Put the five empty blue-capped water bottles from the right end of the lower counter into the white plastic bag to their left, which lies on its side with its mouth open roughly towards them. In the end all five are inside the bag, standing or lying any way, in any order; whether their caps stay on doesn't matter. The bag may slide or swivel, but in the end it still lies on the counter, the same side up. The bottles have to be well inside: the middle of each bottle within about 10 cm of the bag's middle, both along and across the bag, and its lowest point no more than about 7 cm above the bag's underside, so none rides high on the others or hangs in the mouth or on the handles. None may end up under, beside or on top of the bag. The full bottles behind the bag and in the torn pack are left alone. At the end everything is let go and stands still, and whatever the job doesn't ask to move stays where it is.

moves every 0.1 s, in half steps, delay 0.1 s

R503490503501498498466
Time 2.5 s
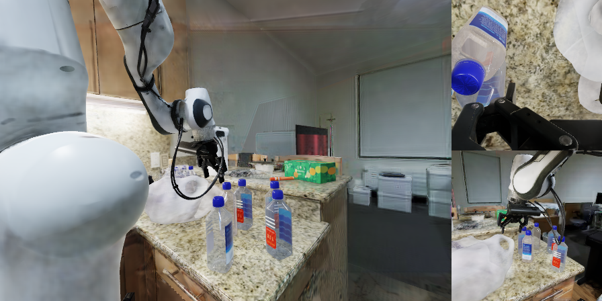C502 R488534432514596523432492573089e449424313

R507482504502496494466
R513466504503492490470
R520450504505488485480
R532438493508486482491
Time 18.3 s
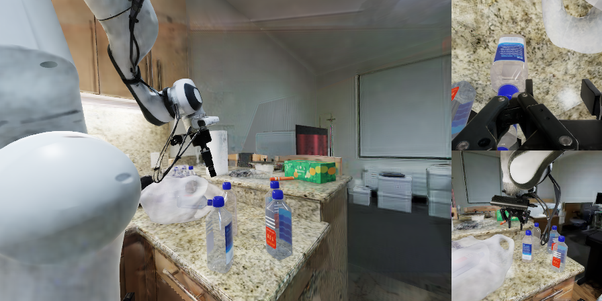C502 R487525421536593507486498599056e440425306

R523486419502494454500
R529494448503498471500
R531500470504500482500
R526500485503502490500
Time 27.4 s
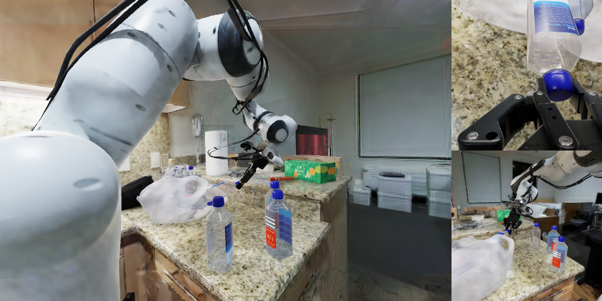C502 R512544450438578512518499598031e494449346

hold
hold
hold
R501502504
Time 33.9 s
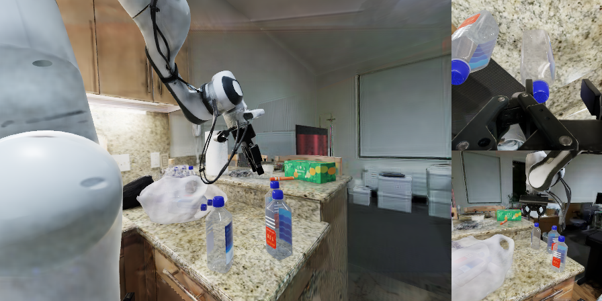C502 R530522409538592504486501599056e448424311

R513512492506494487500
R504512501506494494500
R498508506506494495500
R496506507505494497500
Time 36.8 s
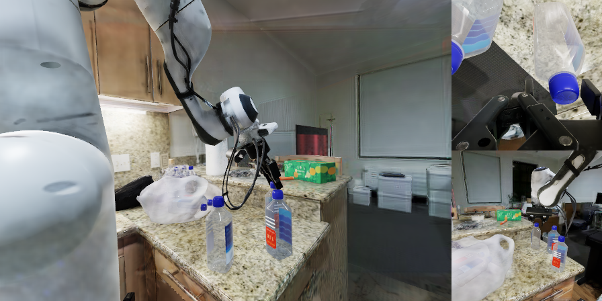C502 R543535408543590506484501599056e456425316

R508504515503504499460
R508504513502504501460
R507506513502504501460
R505504510500502500460
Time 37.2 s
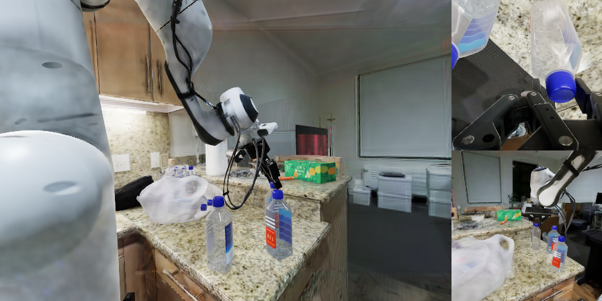C502 R543535410543590507485500599031e457425317

R503504505500502500470
R500504500500500500470
R499504497499500502470
R497504495
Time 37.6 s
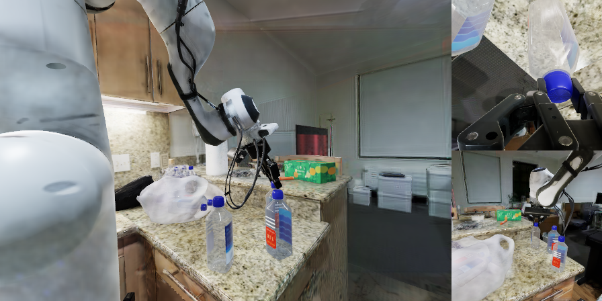C502 R544535411544590507486499599031e458425318

R497504497
R497504497
R497504497
R497504497
R497504497
R497504497
R497504497
R497504497
R497504497
R497504497
R497504497
R497504495
R497504497
R497502497
R497502497
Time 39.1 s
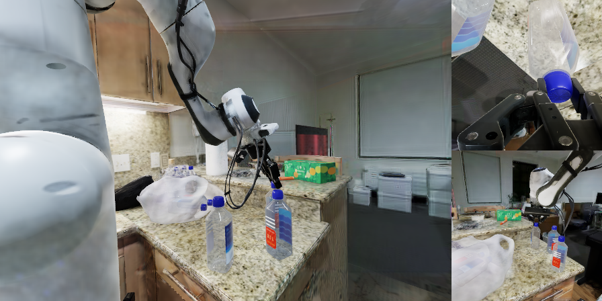C502 R544535411543590507485499599031e458425318

R497502497
R497494497
R497484497
R491470501499502510490
R486454504499504516490
R474448517499508537490
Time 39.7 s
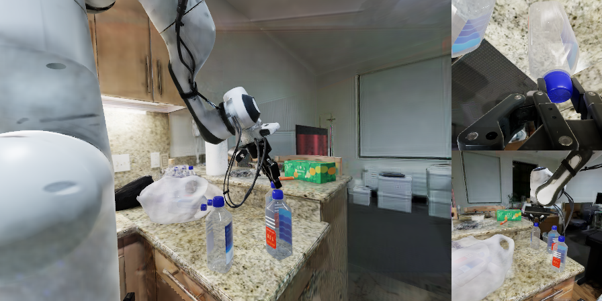C502 R543534410538592506487499599031e458425318

R465442531500512552490
R458448547502514566490
R455460561504514573490
R452488573503514576490
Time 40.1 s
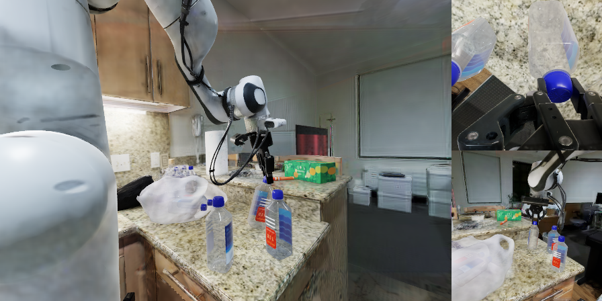C502 R536530412512599504495496600031e461426319

R450508579504516581490
R447526582504518581490
R447536582503518583490
R443542581502518580490
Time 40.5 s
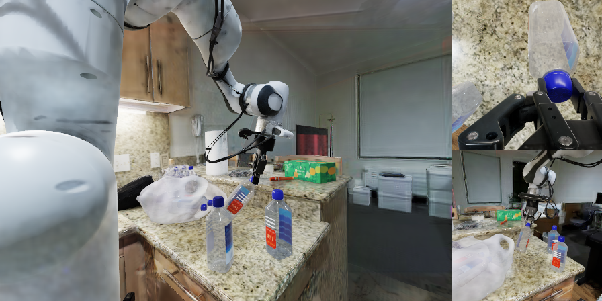C502 R522535422465593508508495600031e475431328

R442544578502518580490
R445538569502516568490
R449530562501514557490
R465512544501508536490
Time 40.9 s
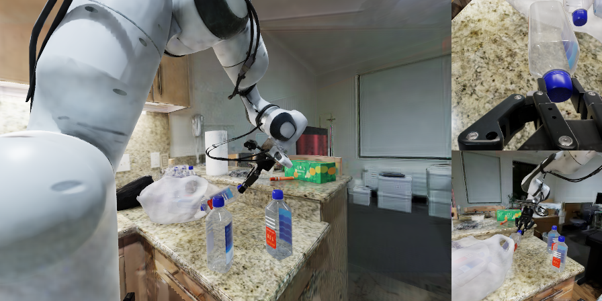C502 R511545431433573513518499598031e489440337

R478494531500504519490
R495478517500502506490
R505470510
R511468504
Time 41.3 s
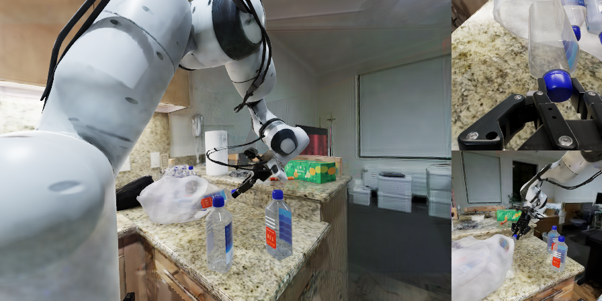C502 R507548435426566515520500598031e494445340

R512472502
R513474500
R511474499
R509478499
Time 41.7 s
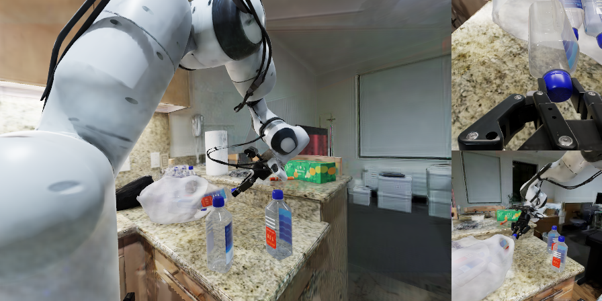C502 R507547435426566515520499598031e494445340

R507484498
R504490495
R500496494
R498500493
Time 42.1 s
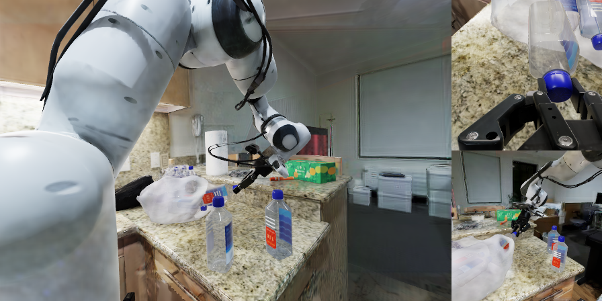C502 R508544436426566516521499598031e494444339

R498504493
R500506494
R500506494
R499504496
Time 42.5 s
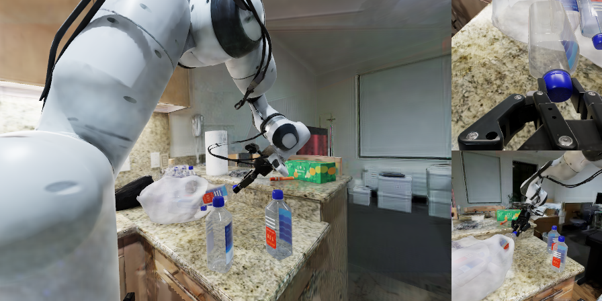C502 R508544435427567515520500598031e494444339

R499504497
hold
hold
hold
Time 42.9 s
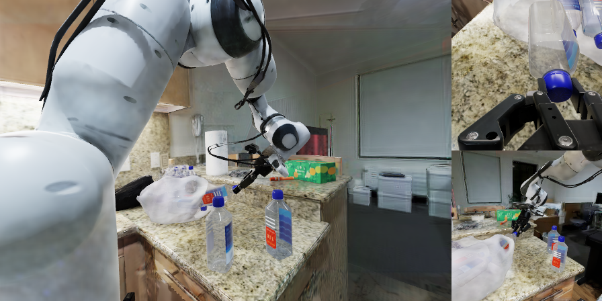C502 R508544435427567515520501598031e494444339

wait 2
R494504498501498504490
R487508496501498511490
R463518497498498525490
R445526502499500537490
R418532520501504549490
R399536535502510555490
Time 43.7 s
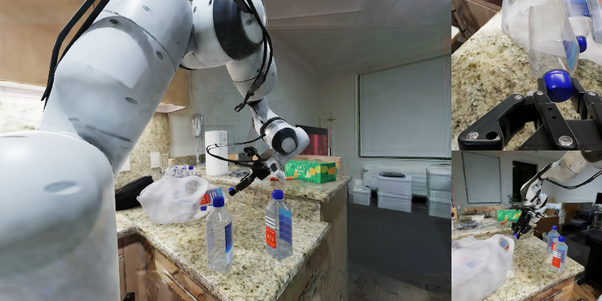C502 R502546433421560512519505598031e495446340

R384534543503510551490
R379528544505510544490
R393522540507508532490
R409520534509508519490
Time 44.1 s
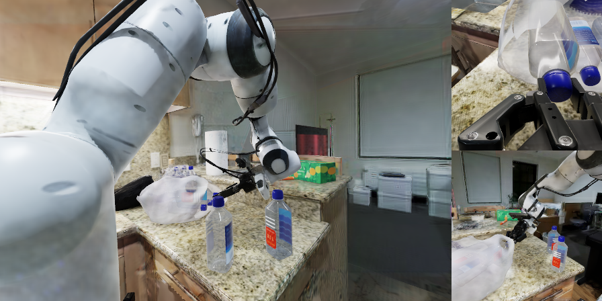C502 R483551437409539514520511597031e499451343

R429528532510506507490
R440536531511506499490
R449548530511504491490
R454558527513504485490
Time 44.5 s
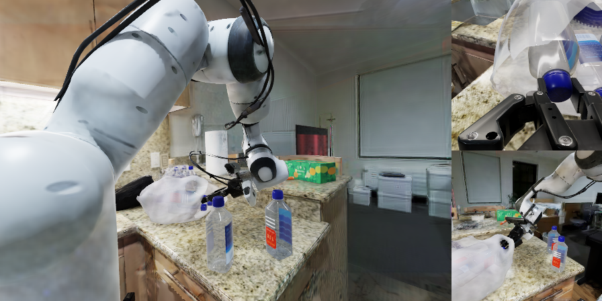C502 R472555439408537515520509598031e498451345

R459560525512504483490
R463558524512504483490
R471544520509504486490
R477532520507504490490
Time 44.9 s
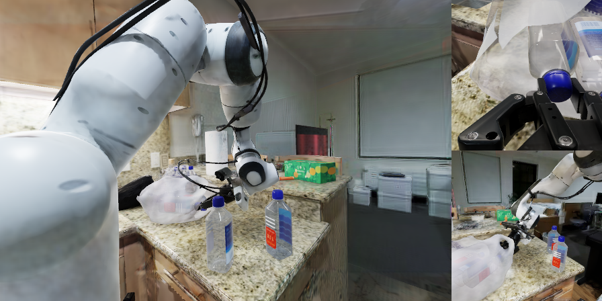C502 R466563440411544515519505598031e496451347

R486520519506504494490
R492514518508504496490
R496510518507506498490
R499508516507506498490
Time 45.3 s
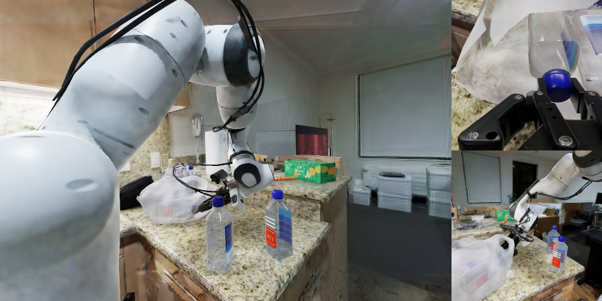C502 R465565440412545515519504598031e495451348

R499506516506506500525
R499506516504506499525
R499506516504506499525
R498506512504504499516
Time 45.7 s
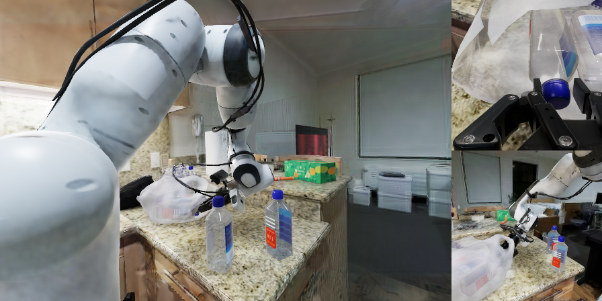C502 R465565441412545517520503598045e495451348

R498506508503502499506
R499506504
R501504503
hold
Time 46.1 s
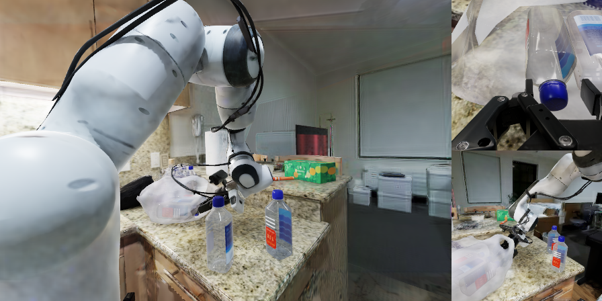C502 R464566442413545519521501598056e495451348

hold
hold
hold
hold
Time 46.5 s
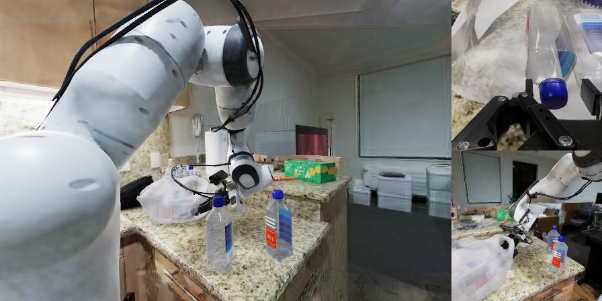C502 R464566442413546519522501598056e495451348

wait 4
R511494499
R522488496
R544476493497500495500
R561462488497498491500
R575448475491496476500
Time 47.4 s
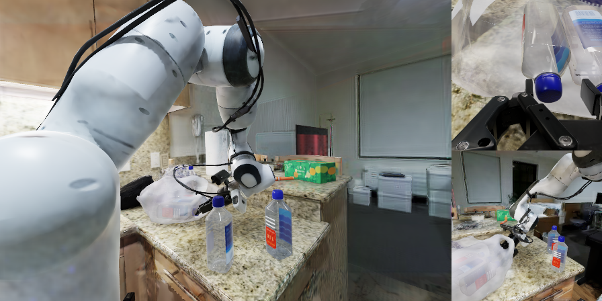C502 R469565443414547521523500597056e494450348

R584438461486496466500
R579430437479498454500
R571428415476500444500
R551428390472504435500
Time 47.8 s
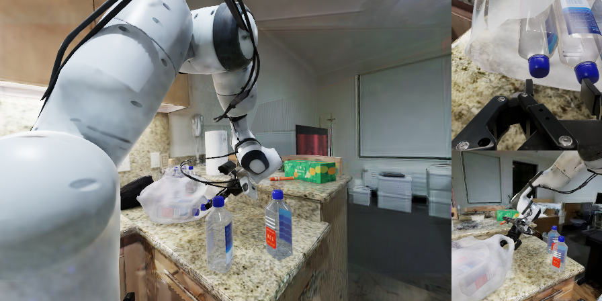C502 R482557440424563517522500597056e487443342

R536434373471508426500
R517434361472510422500
R507434353473510420500
R499432344473510418500
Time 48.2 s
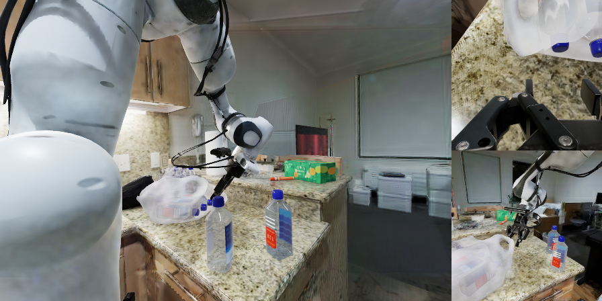C502 R487547426450586510525504597056e469430328

R498432340475510419500
R495434335478510417500
R496434333478510416500
R497436329478510416500
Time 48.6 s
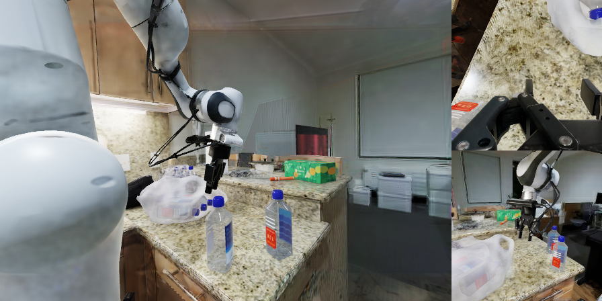C502 R485536407484599500529505596056e444426308

R498436327479510414500
R500438322478510417500
R506440322478510417500
R517458352483508434500
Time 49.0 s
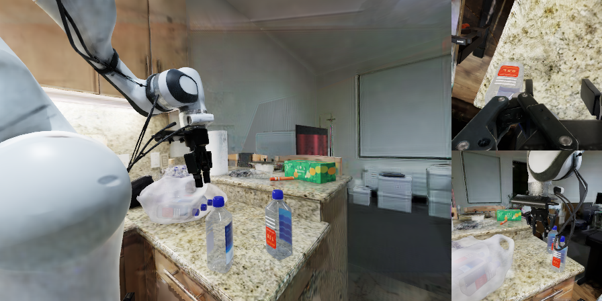C502 R481526387520598491531502595056e420433288

R528476383487508448500
R534494418492508466500
R535506444492508479500
R529508461492508487500
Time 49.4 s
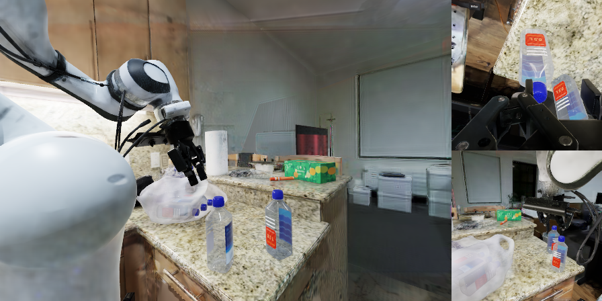C502 R482523376537592489532498595056e408444274

R523506474491506489500
R521504479492506491500
R519504481492504491500
R519504481492504491500
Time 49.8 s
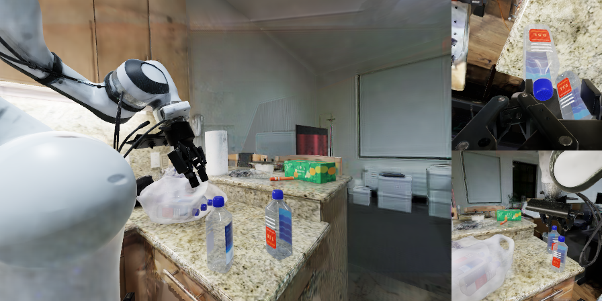C502 R483523375538592489532498595056e407445273

R516504484494504492500
R512502489495504494500
R508498494
R503498497
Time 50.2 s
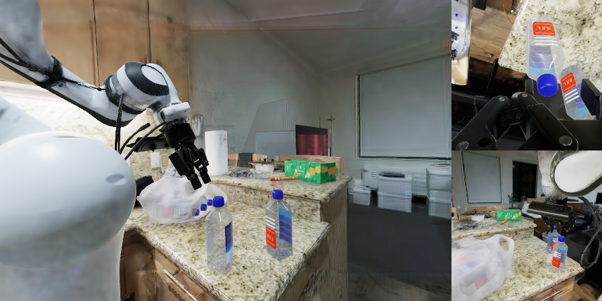C502 R485524373541590486534499594056e407445274

R501496498
hold
R498496499
hold
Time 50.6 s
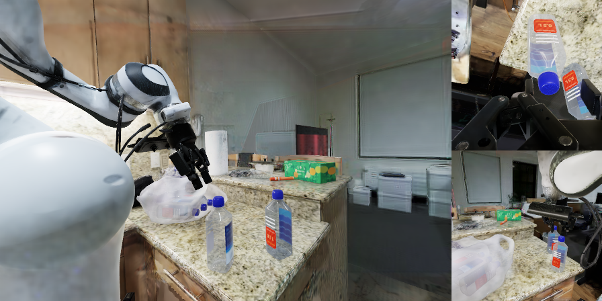C502 R486524372541590485535500594056e406445274

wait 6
R506508500
R514518496500502500500
R533538489500504500500
R552556483500506500500
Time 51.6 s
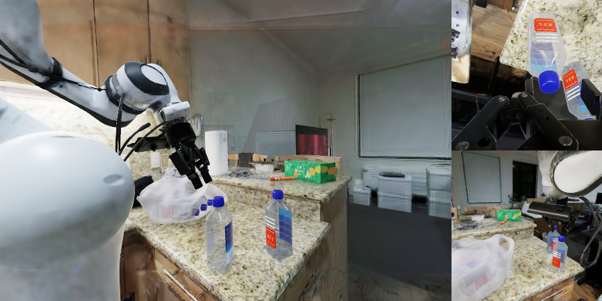C502 R486524372541590485535500594056e406445275

R560566483500506500500
R559568487
R546556494502502501500
R536546499
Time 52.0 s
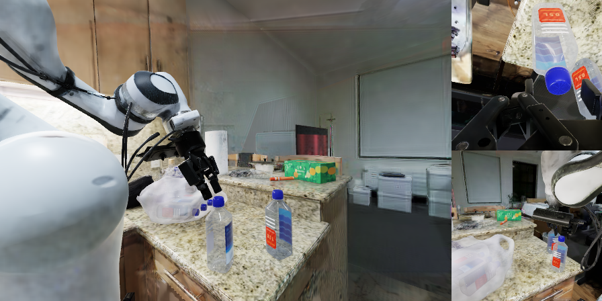C502 R493530368541589482539501592056e406444278

R524532503
R515522507
R510516507
R510514507
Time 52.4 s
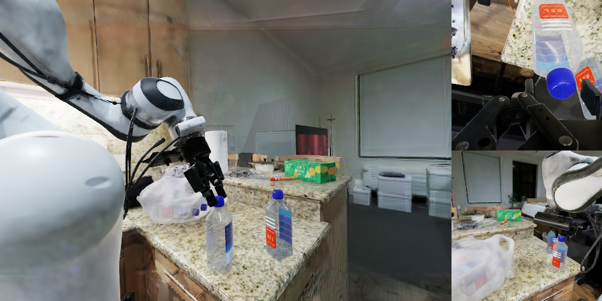C502 R495533367540590481540501592056e406442281

R510514507503498499460
R510514507503498499460
R509512505502498501460
R505510504502500501460
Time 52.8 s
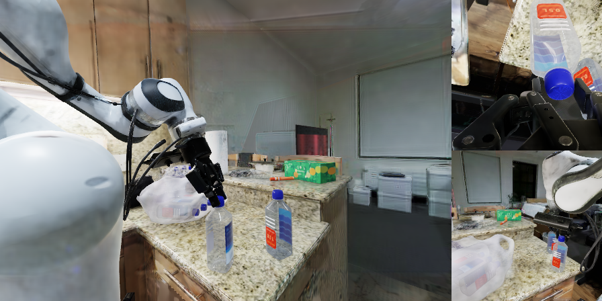C502 R496534368541590482539500592031e407442281

R503506503502500501469
R500506500500500500470
R500506500500500500470
R500506500
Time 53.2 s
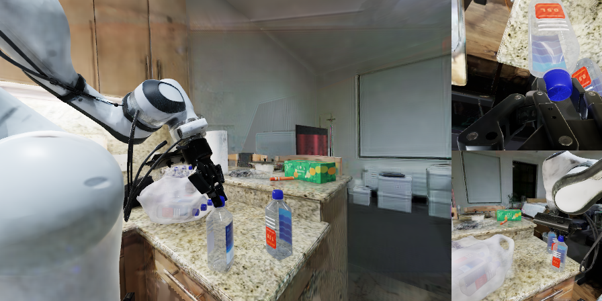C502 R497534368541590483539500592031e407441282

R498506499
R499506497
R499506497
R499506497
R499506497
R499506497
R499506497
R499506497
R499506497
R499506497
R499506497
R499506497
R499506497
R499506497
R499506497
R499506497
R498496499
R500488500501502503490
R505468510503500509490
R510448522504498514490
R522436549509496526490
R530428570509492537490
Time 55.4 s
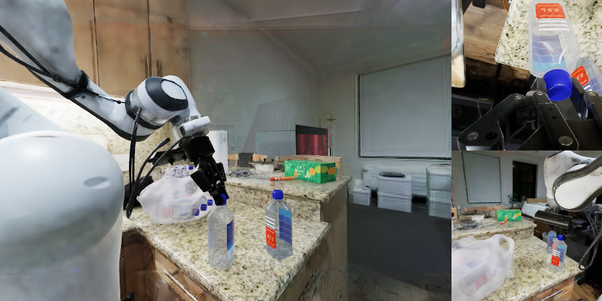C502 R499532370538591486538498592031e410439284

R540442592512492550490
R543460610512490561490
R544486625512490567490
R547504637514488569490
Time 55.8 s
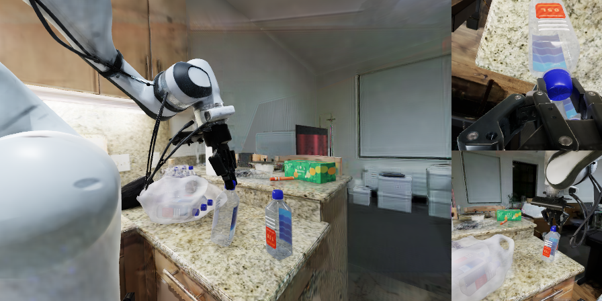C502 R505526381522597494535498594031e421432291

R545518642516486570490
R546524647516486570490
R541524649516486570490
R537522650518484571490
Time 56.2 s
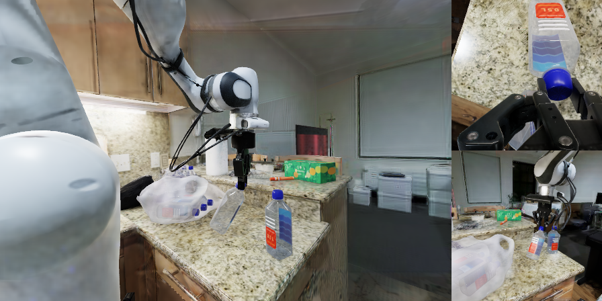C502 R513532398491600503532500595031e447425309

R526516651519482571490
R519512651519482571490
R506506649521482574490
R497500648523480574490
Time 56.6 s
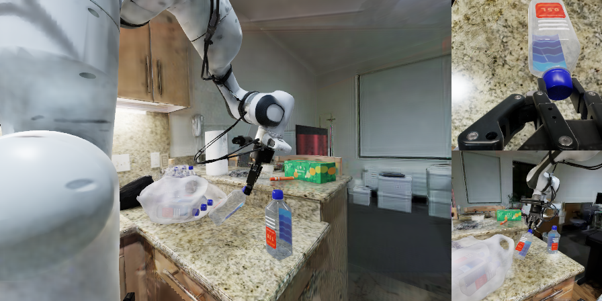C502 R518541416460591509528502596031e473430326

R482492643523480574490
R473484638523480574490
R466472613521482561490
R465462590518484548490
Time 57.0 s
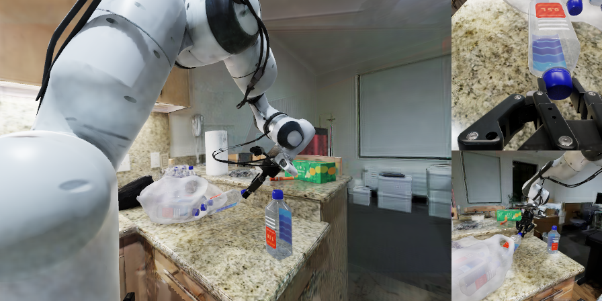C502 R516549432431572513522504597031e494445340

R470450562516486530490
R474438544513490519490
R478428529511490512490
R481426521510492509490
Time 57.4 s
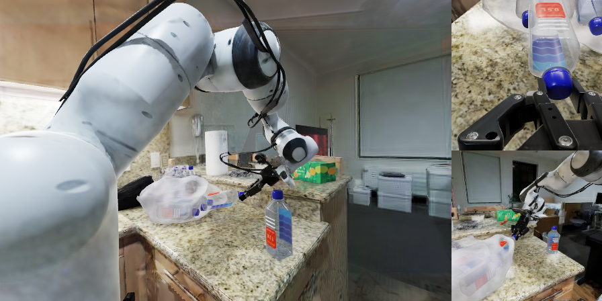C502 R514552440422561513519503598031e502456346

R483428515508492507490
R483432514508492507490
R483434514508492507490
R481434513508492507490
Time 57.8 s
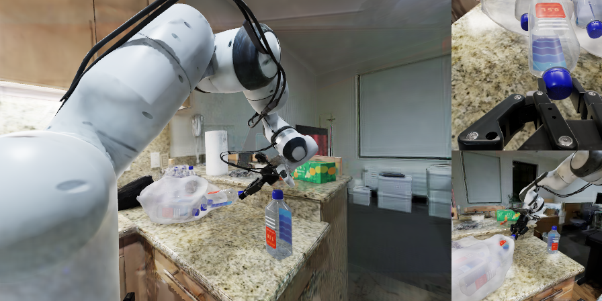C502 R514551441421560513518502598031e502456346

R484444510506494506490
R489460503503496503490
R490478497
R494492494
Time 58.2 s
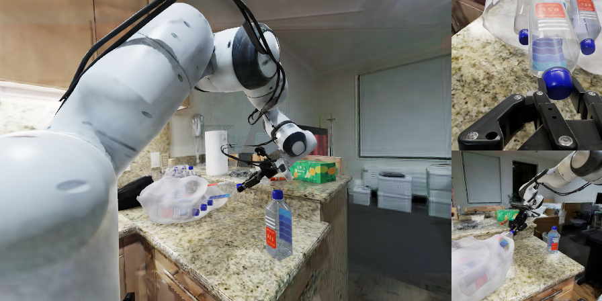C502 R512544443420558513516499599031e502455346

R495500494
R497504495
R497506497
R497504497
R497504497
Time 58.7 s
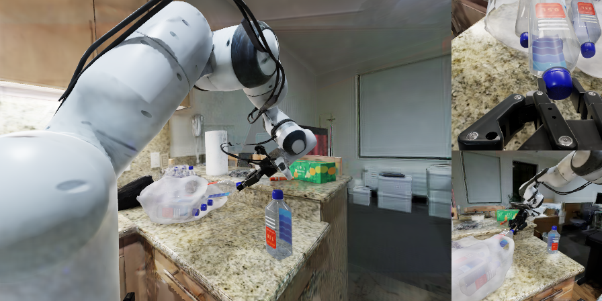C502 R512543442419558513515500599031e501455346

hold
hold
hold
hold
